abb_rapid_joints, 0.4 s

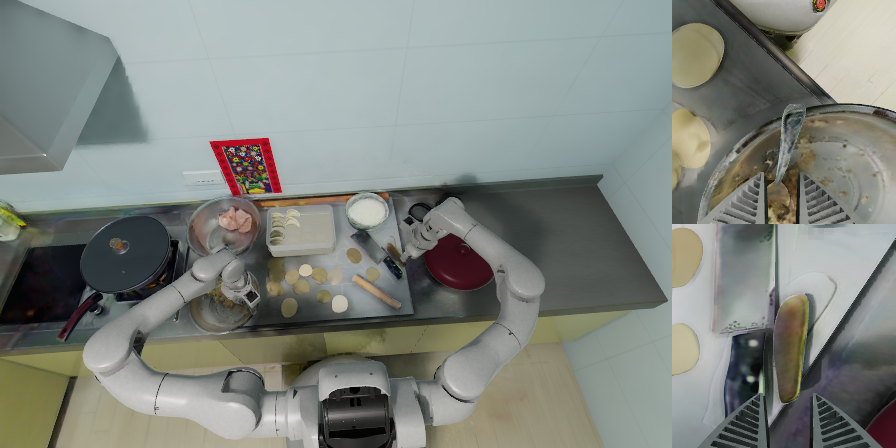R joints 39 -58 -92 -92 88 -75 1, 557 -267 104, 18 12 -98, 56 -83 0, 34. L joints -88 79 152 -124 10 -4 -72, 415 345 137, 10 9 -99, -68 73 0, 23. Camera -85 24 1330, 55 -2 -83, -6 -100 -2
T_ROB_R: MoveAbsJ [39.2,-58.3,-92.2,-91.9,88.3,-74.7,1.1], vmax, fine, tool0;
T_ROB_R: g_MoveTo 33.8;
T_ROB_L: MoveAbsJ [-88.3,78.6,152.4,-124.0,10.5,-4.4,-72.1], vmax, fine, tool0;
T_ROB_L: g_MoveTo 22.7;

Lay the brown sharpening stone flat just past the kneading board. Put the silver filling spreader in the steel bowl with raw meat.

T_ROB_R: MoveAbsJ [42.1,-55.7,-100.9,-89.3,88.3,-68.9,2.7], vmax, fine, tool0;
T_ROB_R: g_MoveTo 34.3;
T_ROB_L: MoveAbsJ [-92.2,75.6,161.3,-124.0,15.7,-8.4,-64.9], vmax, fine, tool0;
T_ROB_L: g_MoveTo 22.5;
